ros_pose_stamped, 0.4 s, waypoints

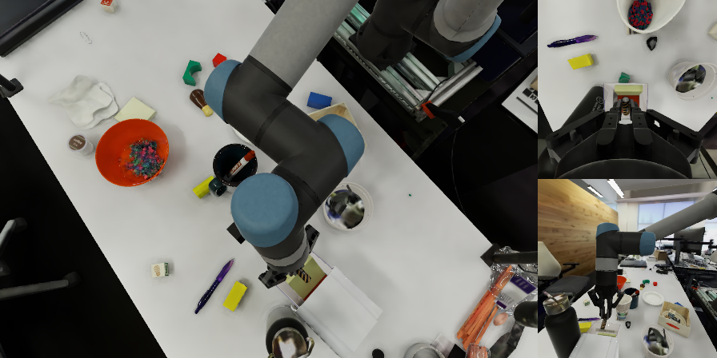R 594 321 167, -4 27 -96, -99 -14 0, 13. Camera 646 306 806, -18 -22 -96, -79 61 0
pose: {position: {x: 0.5940, y: 0.3210, z: 0.1672}, orientation: {x: -0.747, y: 0.650, z: 0.105, w: 0.092}}
gripper: {position: 0.0133}

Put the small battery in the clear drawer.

pose: {position: {x: 0.5892, y: 0.3547, z: 0.1171}, orientation: {x: -0.747, y: 0.650, z: 0.106, w: 0.091}}
gripper: {position: 0.0004}
